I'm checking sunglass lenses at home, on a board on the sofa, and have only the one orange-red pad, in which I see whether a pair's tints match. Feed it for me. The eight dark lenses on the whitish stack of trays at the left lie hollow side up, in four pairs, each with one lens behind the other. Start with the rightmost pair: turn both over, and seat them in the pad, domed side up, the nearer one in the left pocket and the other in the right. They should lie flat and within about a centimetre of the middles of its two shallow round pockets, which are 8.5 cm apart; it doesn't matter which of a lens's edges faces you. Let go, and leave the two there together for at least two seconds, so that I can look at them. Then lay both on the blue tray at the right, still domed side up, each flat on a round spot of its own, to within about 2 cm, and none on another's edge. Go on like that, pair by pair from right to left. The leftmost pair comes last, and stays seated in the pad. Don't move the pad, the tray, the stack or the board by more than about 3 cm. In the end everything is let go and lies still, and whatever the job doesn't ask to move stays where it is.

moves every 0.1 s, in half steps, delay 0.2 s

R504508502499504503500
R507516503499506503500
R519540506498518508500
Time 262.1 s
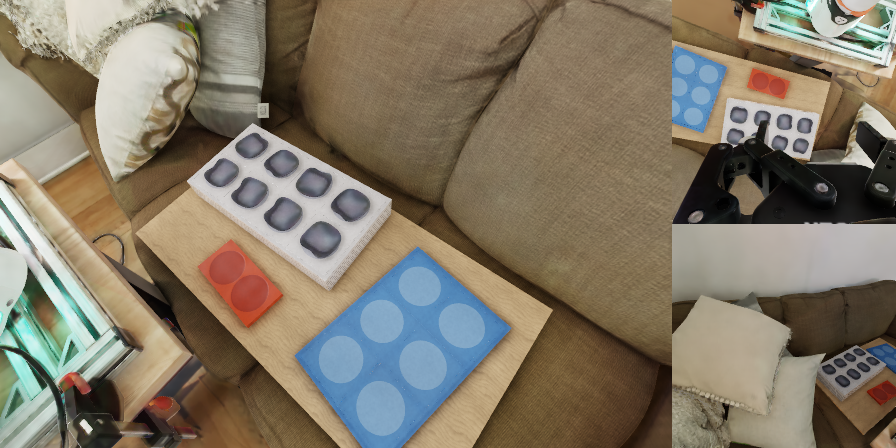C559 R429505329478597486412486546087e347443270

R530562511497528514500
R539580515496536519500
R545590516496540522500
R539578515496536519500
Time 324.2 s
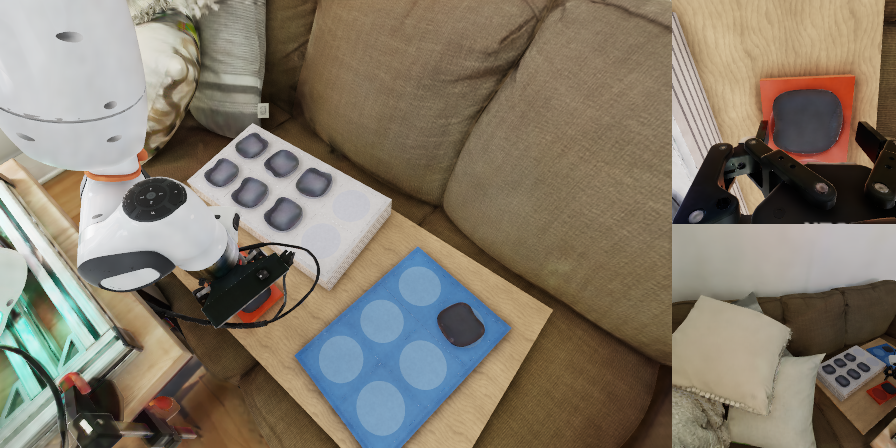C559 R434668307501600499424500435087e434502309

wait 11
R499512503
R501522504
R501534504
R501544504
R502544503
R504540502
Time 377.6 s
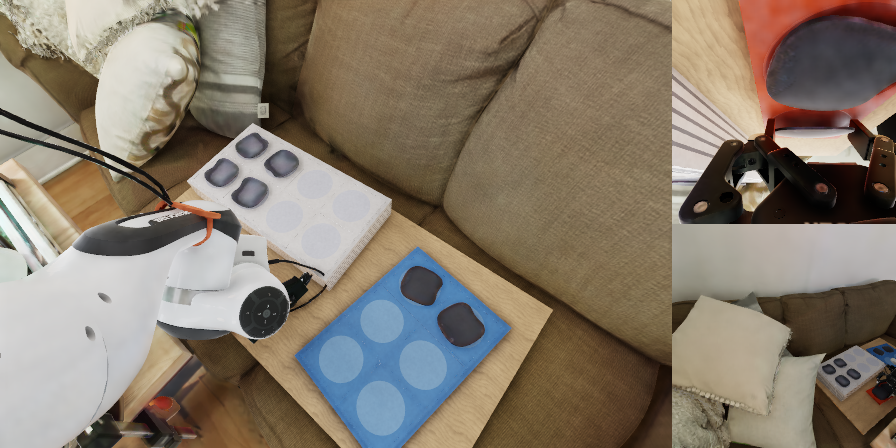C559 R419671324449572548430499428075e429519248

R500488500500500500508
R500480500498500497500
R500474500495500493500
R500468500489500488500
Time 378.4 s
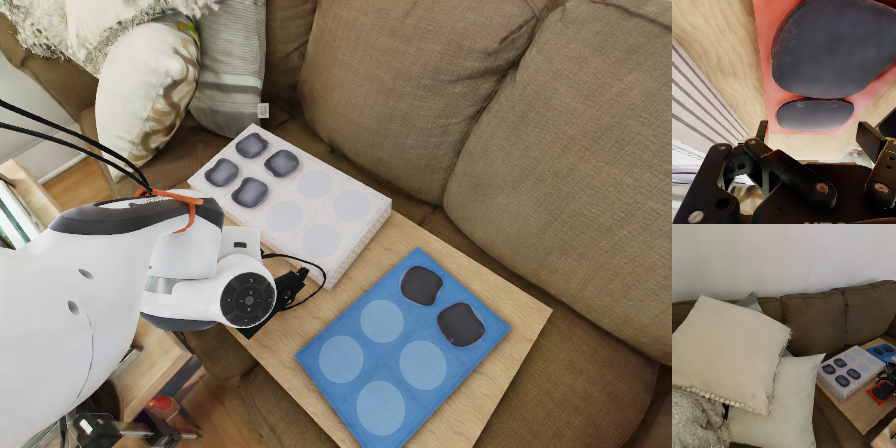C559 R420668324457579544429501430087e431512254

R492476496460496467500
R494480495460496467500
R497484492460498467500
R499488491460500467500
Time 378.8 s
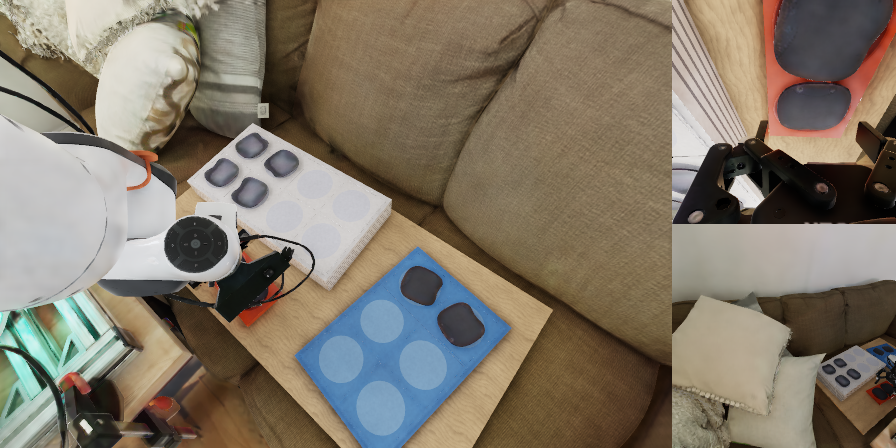C559 R419666325473592528430501428087e435504276

R502490492461502464500
R502492492466502468500
R500494490470502474500
R501496487478502481500
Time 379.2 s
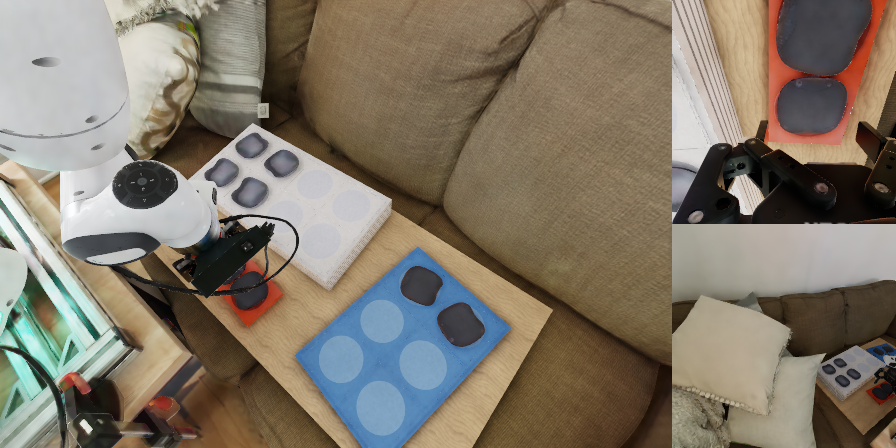C559 R418664325493599508431501428087e433500308

R505498482484504487500
R506500481488504493500
R505502479493506497500
R504504481494506499500
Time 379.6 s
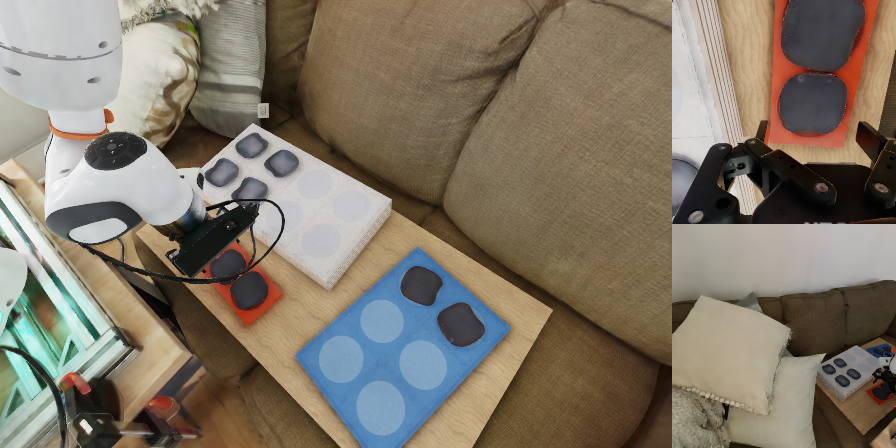C559 R418663326501600500432501427087e428500323

R503504483496506501500e499502503
R500504486497504502500
R498504489
R495504496
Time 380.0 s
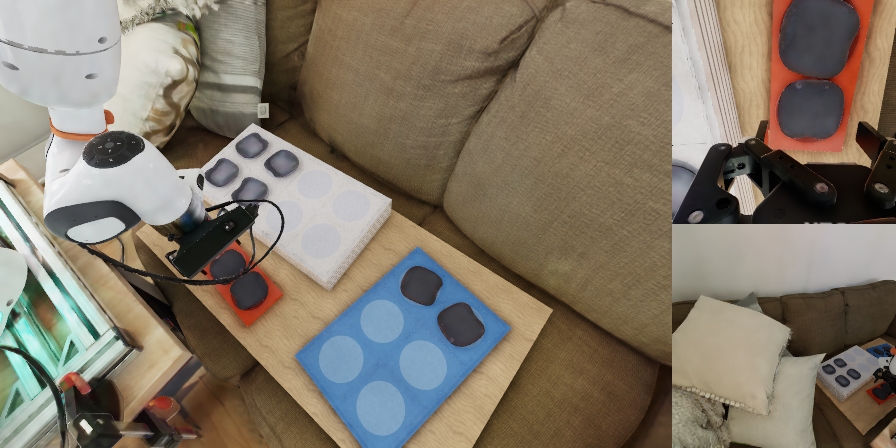C559 R419663324502600499431501428087e428500325

R494504499
R494504499
R496504501
hold
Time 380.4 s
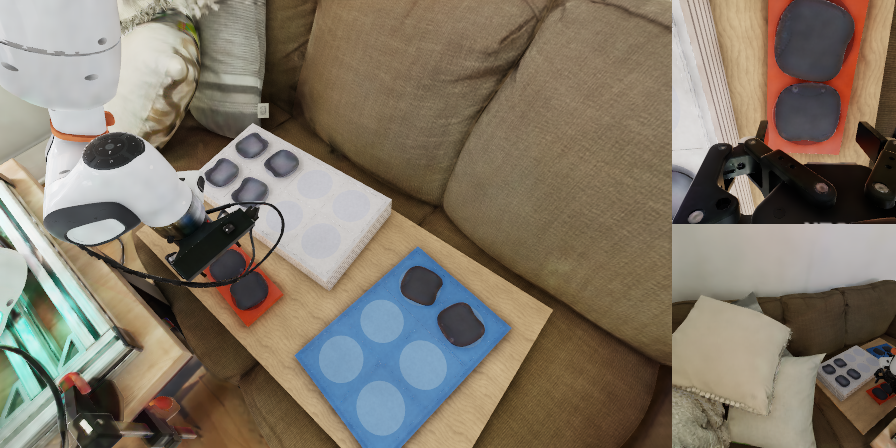C559 R419664323501600499430500428087e428500325

hold
hold
hold
R502502503
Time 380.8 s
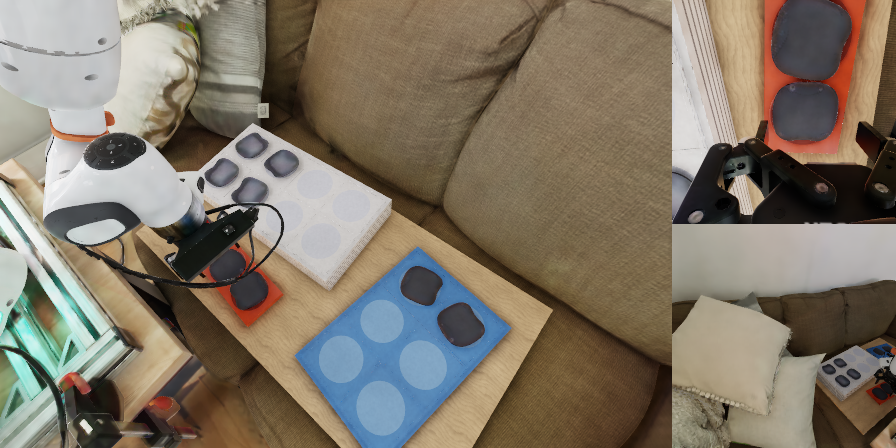C559 R418664323500600498430499428087e428500325

R502502503
R502502503
R502502503
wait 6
R502514499
R506526498
R506540498
R505548497
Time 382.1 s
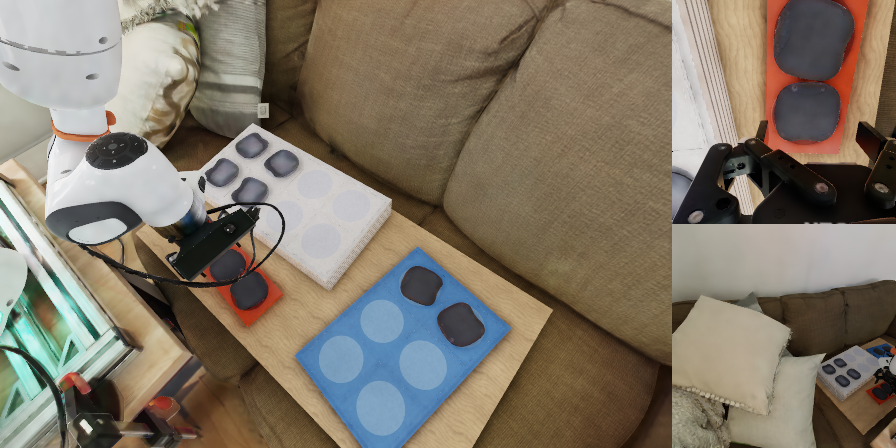C559 R419665324500600499430499428087e428501325

R502554496
R501556494
R503544493
R505530494
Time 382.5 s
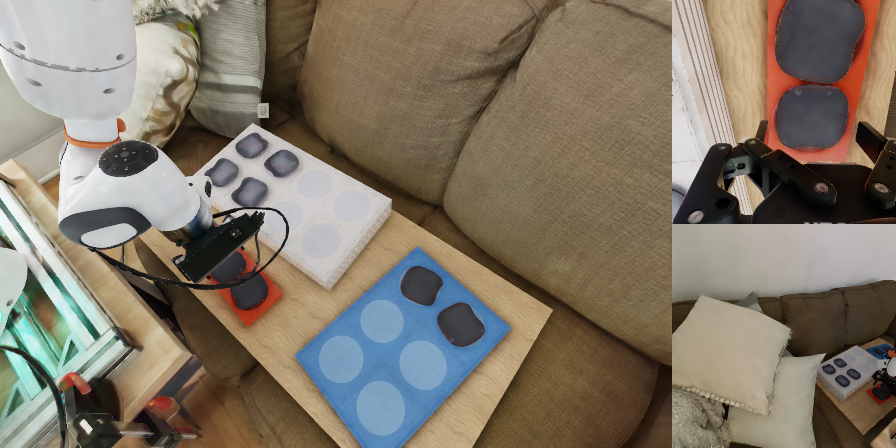C559 R419671324499600498430498429087e429506325

R505516494e500520507
R507508495e499512506
R507504495
R505504497
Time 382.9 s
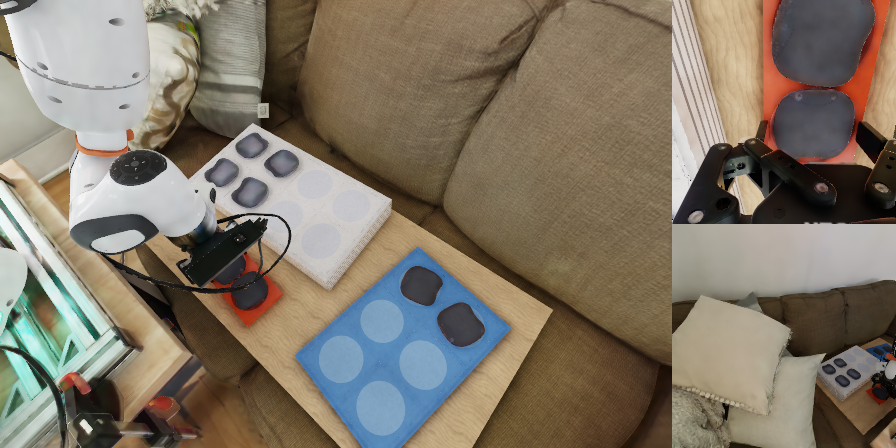C559 R419673324499600498430498429087e429509326

R503504498
R502502499
R501502497
hold
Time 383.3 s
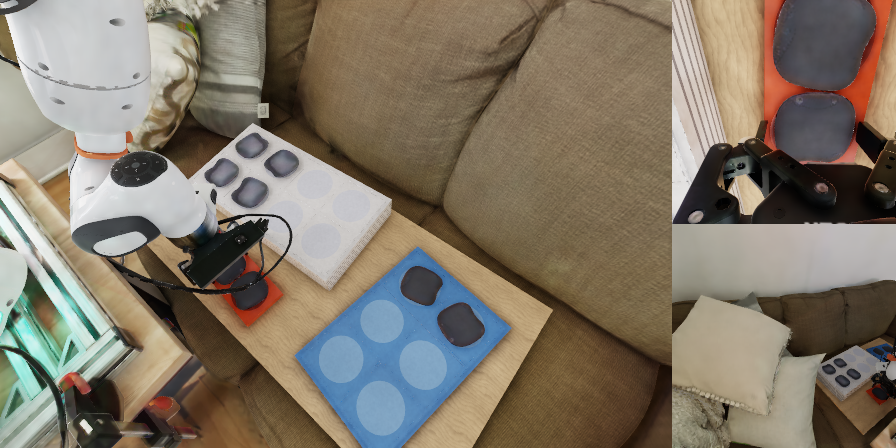C559 R419674323500600498430499428087e429510326

R500500500500500500479
R501498502500500500479
R501496502500500500475
R498496501498502501483
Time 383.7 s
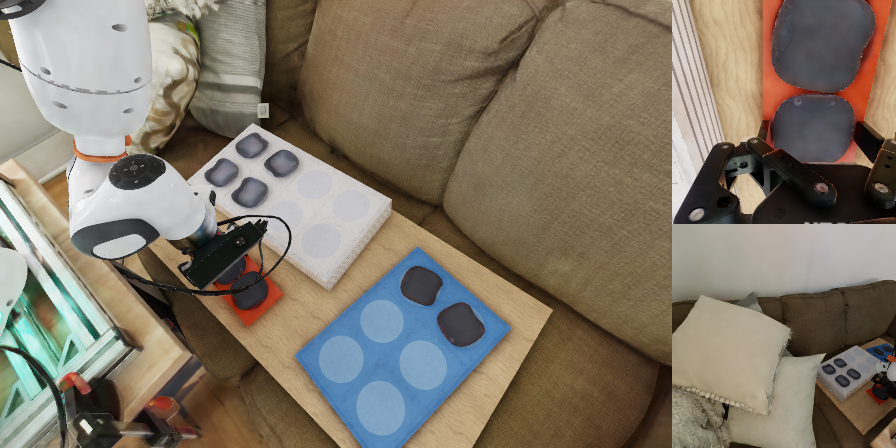C559 R419673323501600499430500428076e429510326

R498490501498502501460
R498482501498500501460
R502464499498500501460
R505446497
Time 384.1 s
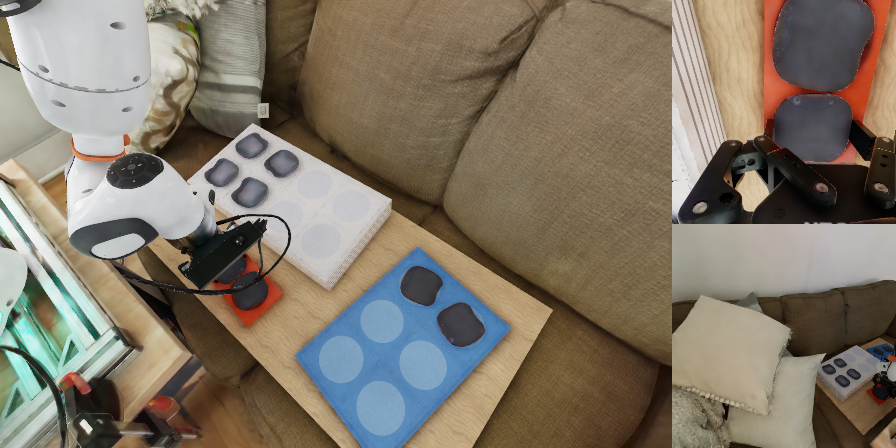C559 R420673323501600499430500428076e429509326

R522432483498504501490
R535422466
R551430451498506504490
R560444439500508507490
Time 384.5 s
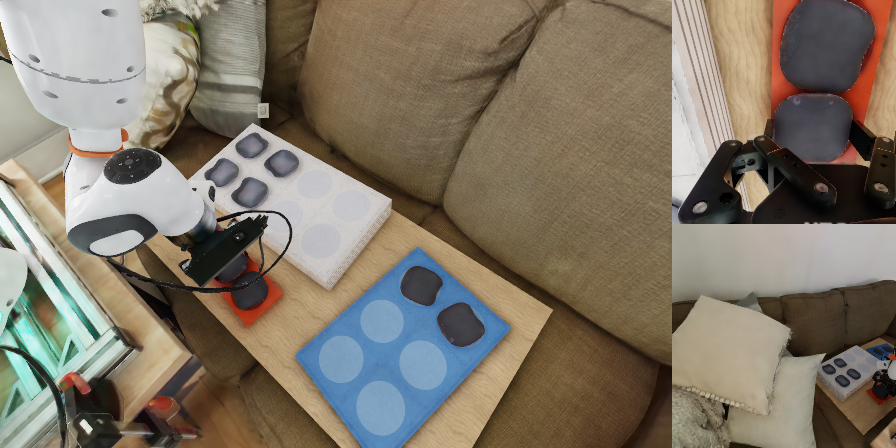C559 R424668322503600498430501429076e429505324

R566456433500508507490
R567464432500508507490
R570472433500506507490
R572478439500504507490
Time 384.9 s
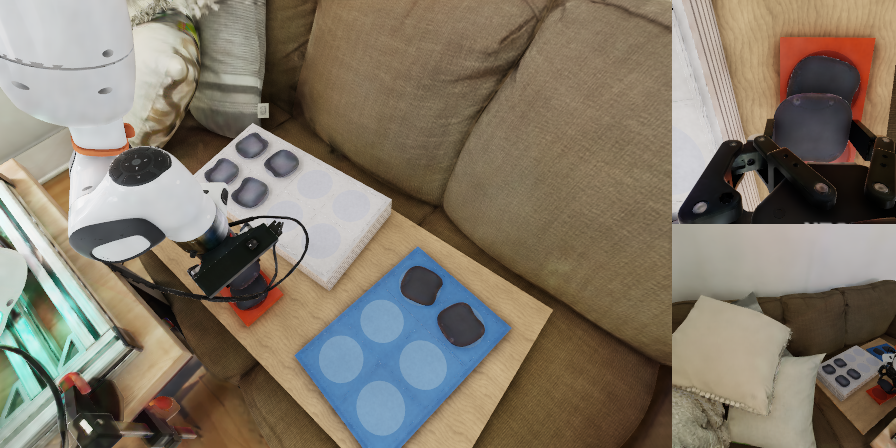C559 R435664313503600498426501433076e431498315

R556482457502502506490
R557482456501502504490
R559484455501502504490
R566484448500504507490
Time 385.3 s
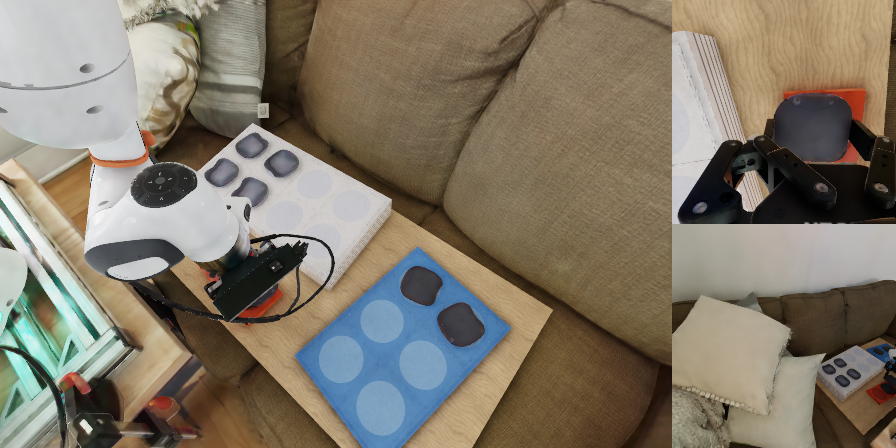C559 R444663306503600498424501435076e433495306

R552484459502502506490
R557482456502502506490
R560482454501502504490
R567482449502504506490
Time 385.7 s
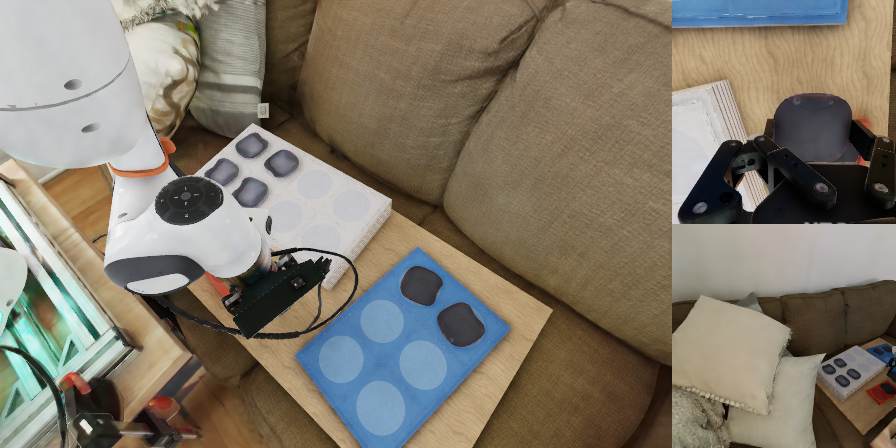C559 R454662299502600498422501438076e434494299

R550484463
R557484463502502506490
R561486465503504505490
R573488465503506505490
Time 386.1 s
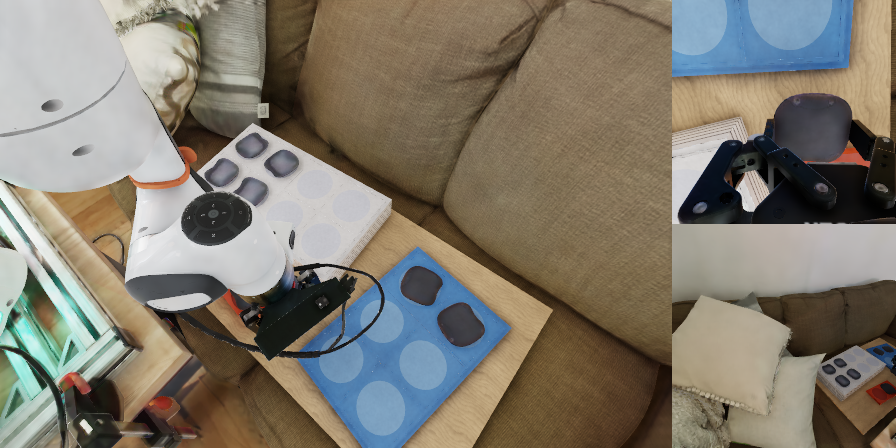C559 R462662292502600497420500440076e434494294

R560490474503504505490
R565492478503506505490
R570498481505508507490
R581502481506510505490e505518451
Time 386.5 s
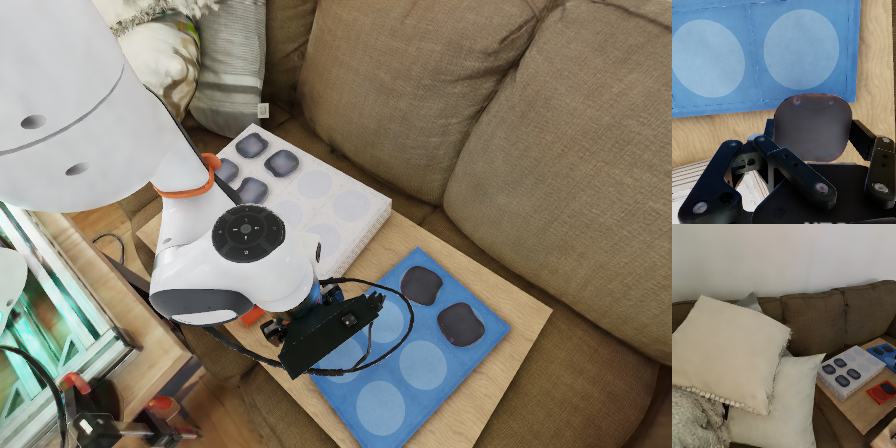C559 R473661287503600496417500444076e435494289

R566506486506508505490e506518455
R570510481505510504490
R573512479505514504490
R583514480505516504490
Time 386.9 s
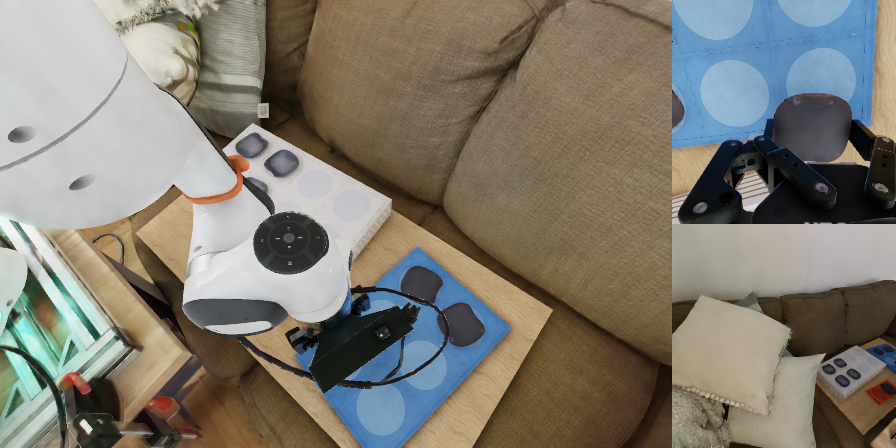C559 R484660283502600496415500447076e435496286

R565512489505512504490
R570512489506512505490
R574512488506514505490
R586512485508516504490
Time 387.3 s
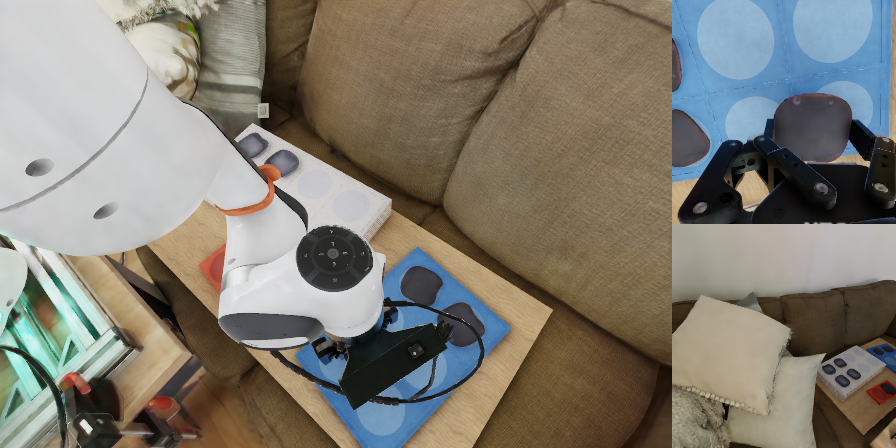C559 R495661279502600495413499452076e436500283

R568510490507514503490
R570514489508514504490
R573516489508516504490
R578518490508516504490
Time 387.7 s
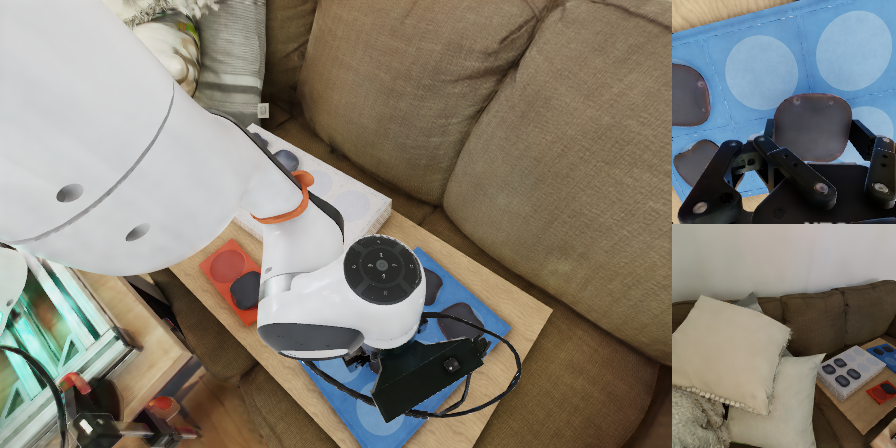C559 R505662275502600495411499455076e437505281

R564514495509514503490
R555522496509512503490
R545528498509512503490
R540530499509512503490
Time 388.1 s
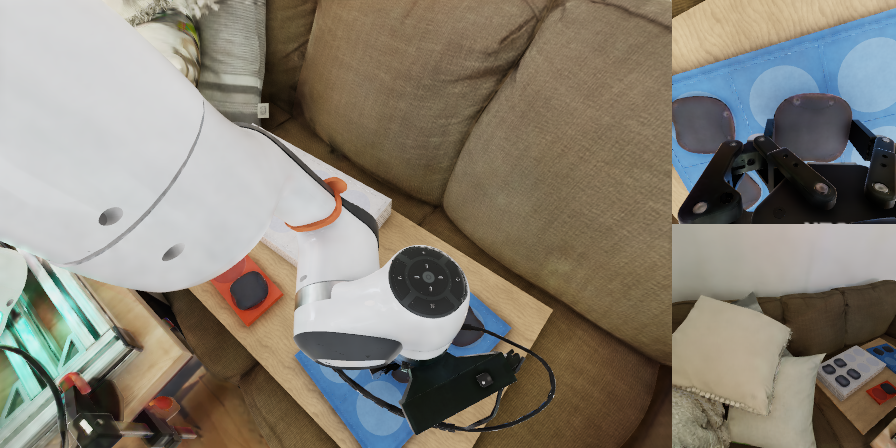C559 R514663273502600494408499460076e438511281

R534526503509510503490
R524526507509508503490
R516524509509506503490
R511522509509506503490
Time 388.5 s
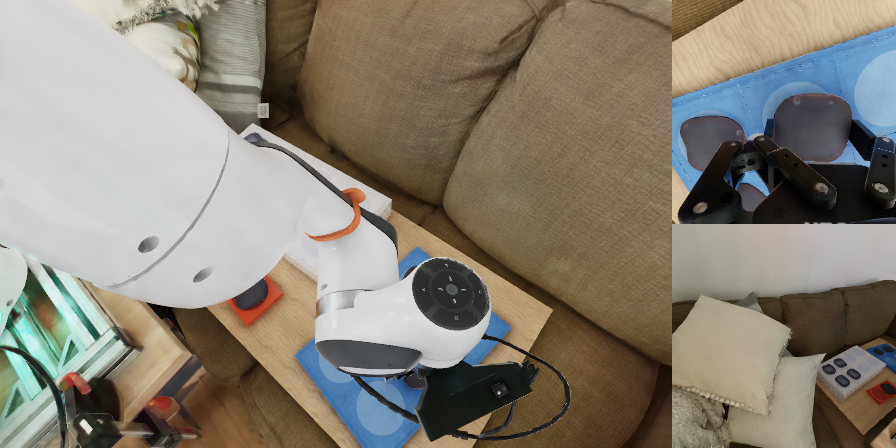C559 R519667271502600494407499462076e439517280

R510522510509506503490
R507514510509506503490
R507514510511506505490
R505512511511506505490
